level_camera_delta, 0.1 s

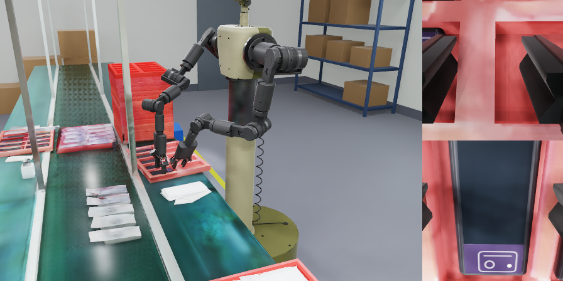R -263 817 1785, -3 100 -1, -48 0 88, 70. L -173 810 1832, -30 80 51, 88 3 47, 40. Base. Camera 849, 0 34 94, 100 0 0

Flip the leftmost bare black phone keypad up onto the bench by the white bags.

R500501500500500500501 L500505500500500500502 B500500500
